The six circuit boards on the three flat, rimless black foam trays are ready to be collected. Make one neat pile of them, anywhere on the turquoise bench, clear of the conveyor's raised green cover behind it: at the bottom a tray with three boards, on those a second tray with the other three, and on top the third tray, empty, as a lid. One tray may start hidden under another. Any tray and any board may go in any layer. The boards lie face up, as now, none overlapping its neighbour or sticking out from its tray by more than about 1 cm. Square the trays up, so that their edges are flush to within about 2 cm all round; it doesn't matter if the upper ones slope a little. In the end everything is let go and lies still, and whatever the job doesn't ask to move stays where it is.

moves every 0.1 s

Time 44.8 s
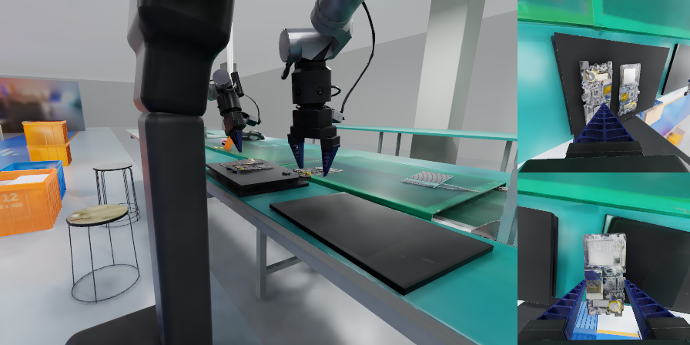C514 R534537407513599511562501422071e534440343 L484538495530589467544456422000e401481515

R484500525500504500490
R479500532501502500490
R489500517
R487500518500502500490
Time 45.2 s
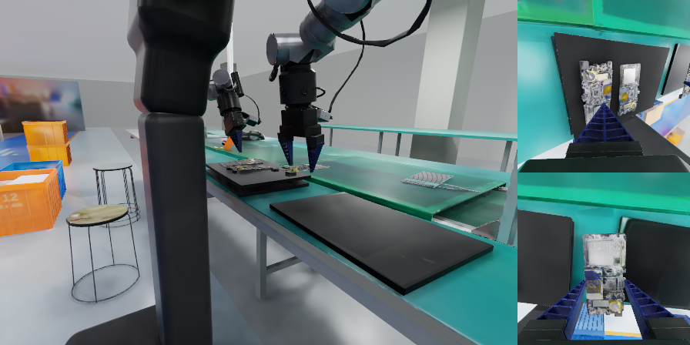C514 R528537416514598511559501419071e536450351 L484538495530589467544456422000e401481515

R484501524499504500490e499531525
R480501531500503501490e498533531
R490501517
R490502518501502500490
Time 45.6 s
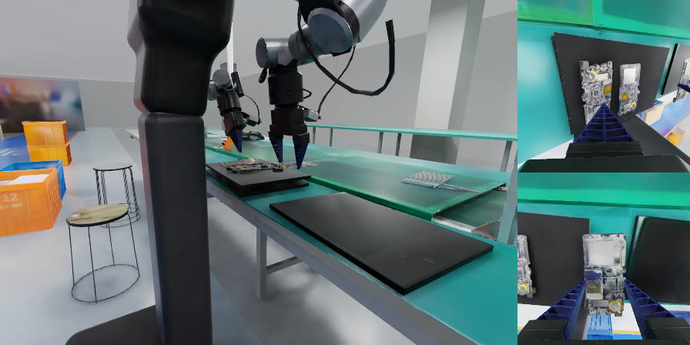C514 R522537426514598511556501417071e535460362 L484538495530589467544456422000e401481515

R485504524500504499490
R479503530500504500490
R481506528499503500490
R482508528500503500490
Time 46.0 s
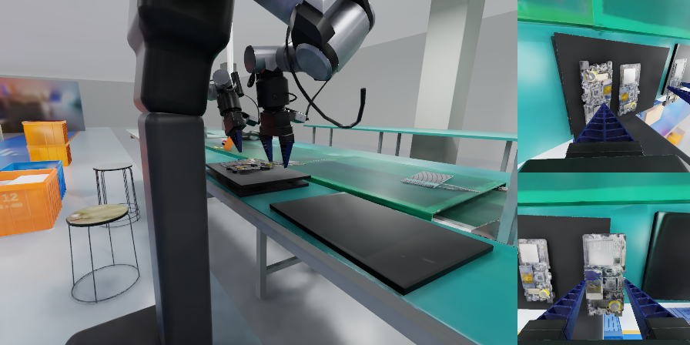C514 R514539438515598510551501414071e534468375 L484538495530589467544456422000e401481515

R484508526500503500490e499507534
R490505516e504498525
R493506512499501499490
R491508512499503500490
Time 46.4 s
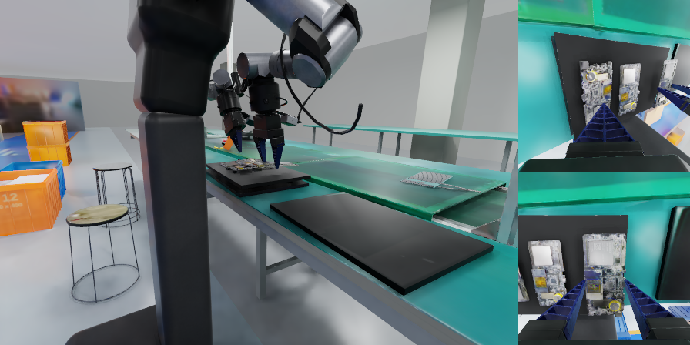C514 R509541446515598509548501412071e533470386 L484538495530589467544456422000e401481515

R492508512
R495506509e503496515
R497504505e507491511
R499505502
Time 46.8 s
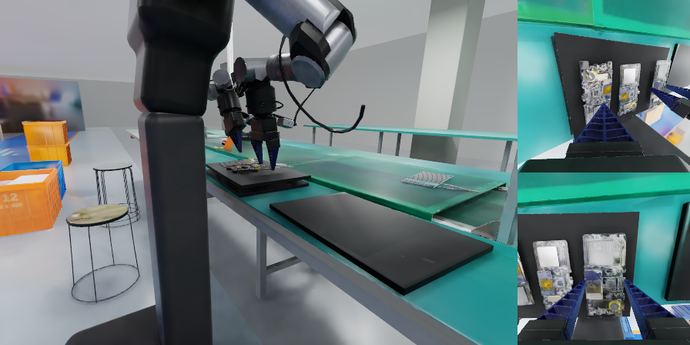C514 R507543449515598509547501412071e533470391 L484538495530589467544456422000e401481515

R499508500
R499508500
R499507500e503496503
R499507500e504495504
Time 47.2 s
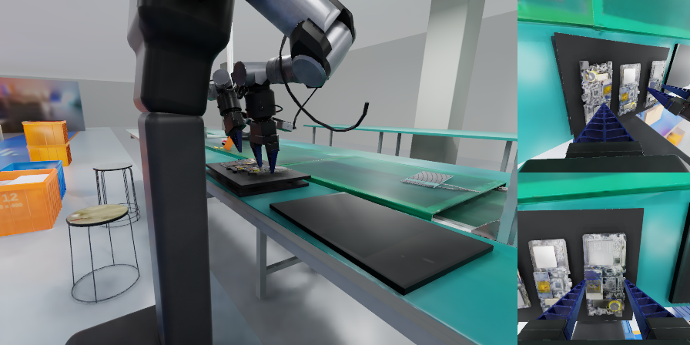C514 R506546449515598509547501412071e533469392 L484538495530589467544456422000e401481515

R501507500
R500507499
R500504499
R499502499
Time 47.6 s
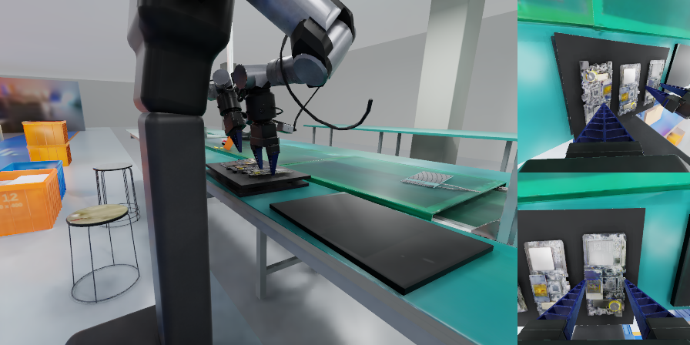C514 R507547449515598509547500412071e534469392 L484538495530589467544456422000e401481515

hold
R499501499
R499501499
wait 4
R500500500500501500518
R500500500500501500518
R500496500500500500514
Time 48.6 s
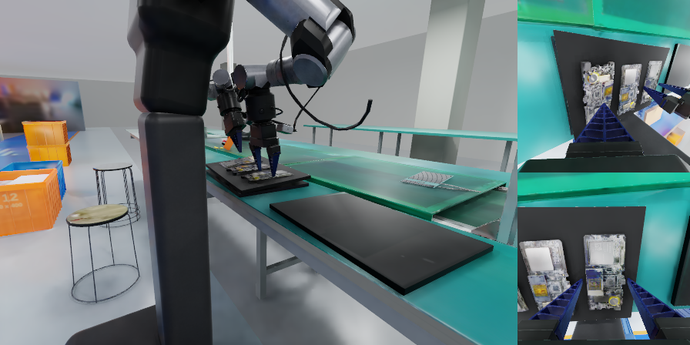C514 R507548449515598508546500411086e534469392 L484538495530589467544456422000e401481515

R500492500
R500484501
R501478501e511486506
R501485502e509488505
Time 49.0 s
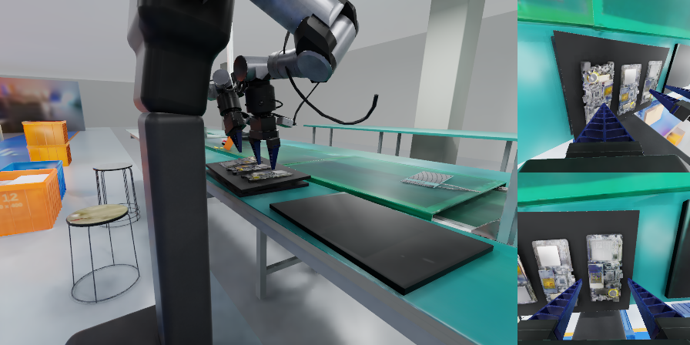C514 R506542449515599509546501411087e536466393 L484538495530589467544456422000e401481515

R502495501
hold
hold
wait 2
R506495491501500500460 L502492496501504499540
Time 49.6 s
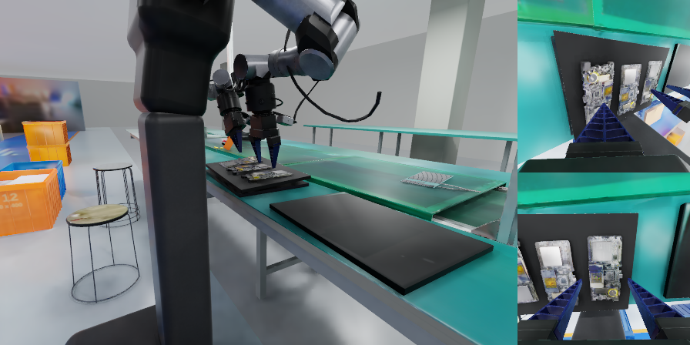C514 R507541448515598509546501411080e537465392 L484537494530589467543456421005e402481515

R511491482501501500460 L505484491502507497540
R514493475501501501460 L508487487502509496540
R515497472502501502460 L509494486502509496540
R515500471503502502460 L509497486502509497540
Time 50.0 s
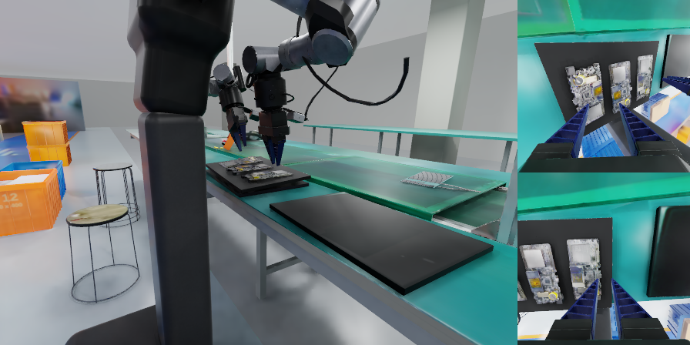C514 R514539438515598510545503411017e540459379 L486533490530589466531457415067e405481517

R515500471503502501474 L509497484502510496540e511498507
R516500470502501501493 L510498484502510496527e511498507
R516500472502501501500 L509499485502510496513
R516500471 L512499482502510496500
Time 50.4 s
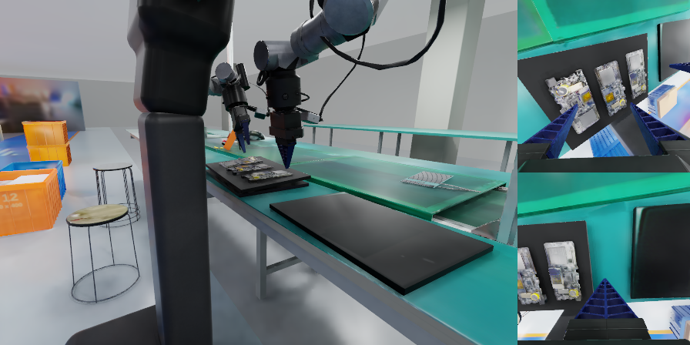C514 R521539425514598513543506410000e540451361 L490533483530589464516458411102e410481518

R516500470502501501500 L513500479502510496500
R517500471 L513500478502511496500
R517500471501502501500 L513500479502511496500
R516500471502502502500 L513500479502510496500
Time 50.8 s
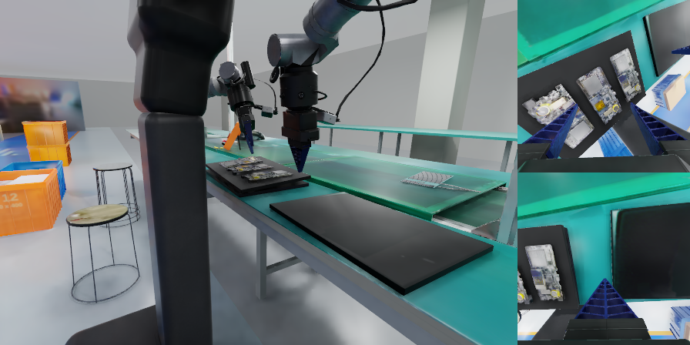C514 R528538413512598516542509409000e537439348 L496533475530588463500461408102e417483517

R517500470e486474472 L513500479502510496500
R519501469501502500500e485475475 L513500479502510496500
R518501470502502501500 L513500479503510496500
R518501469502502501500 L513500479502510496500
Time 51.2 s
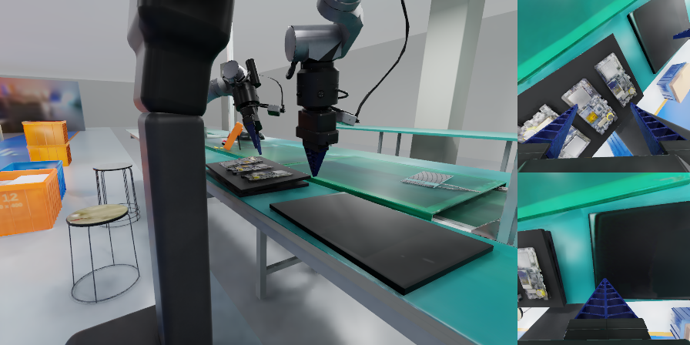C514 R536538401511598518540513409000e532428338 L501533466529588461484465408102e425485515

R519501469 L513500479502510496500
R518501467501502501500 L513500480502510496500
R518501468 L513500479502511496500
R520501467501502500500 L514500480503510496500
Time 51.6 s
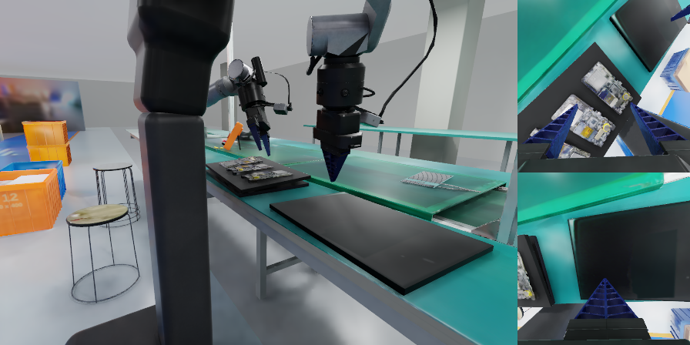C514 R543538389510597521538515409000e528418334 L507533458528587460468469410102e433485513

R519501468 L514500478502510496500
R519501467501502501500 L513500479502510496500
R519501468 L513500480502510496500
R521501466501503500500 L513500479502510496500
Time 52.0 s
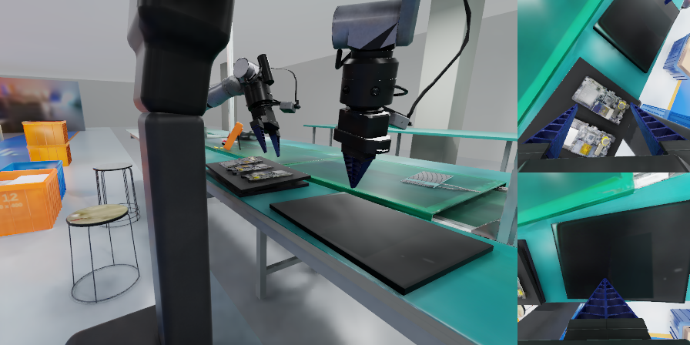C514 R550538376508597523537518409000e525413333 L512533450528587459453474415102e441485510

R520501468501503500500 L513500480503510496500
R520501466501502500500 L513500479503510496500
R520501467 L513500479502510496500
R521501466500503500500 L512500480502510496500e523492497
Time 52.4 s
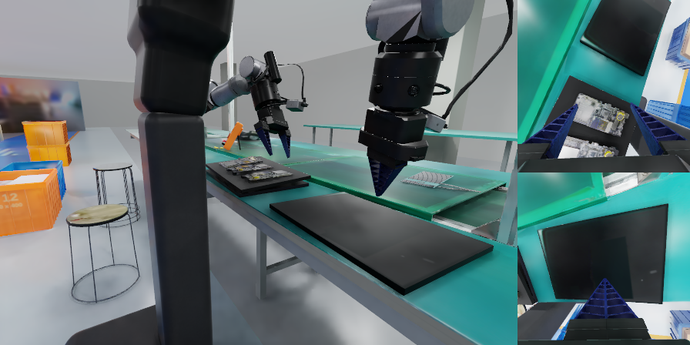C514 R558538364508596525535521409000e524413332 L517533441527587458440481422102e449484506

R520500467501503500500 L511501484502510496500e521490500
R520501467501502500500 L509502487503511496500
R519501467501502501500 L507503488503510497500
R520501468 L507506486502510497500
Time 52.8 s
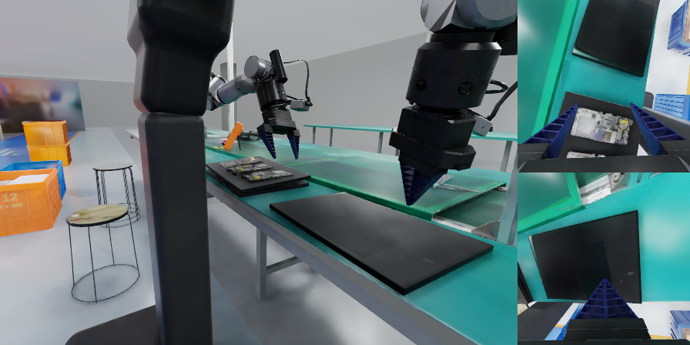C514 R565538351507596527533524408000e525416332 L521534436525587457428487432102e456481505

R521500466501502500500 L508511486502510496500
R520500467 L508513487502509496500e514492498
R518507469501502500500 L505517491502509497500e512492501
R515512475e501535501 L503519497503509497500
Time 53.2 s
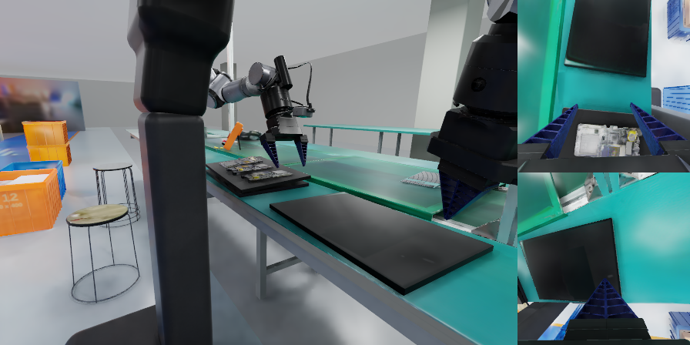C514 R572540340506595530531526409000e526425332 L524540431524587456418493443102e461479504

R513512478501502500500e500534503 L501518498502508497500
R512508482501503500500 L501514496501506498500
R508505488 L500509498501503499500
R506506495 L500507498501503499500e506494503
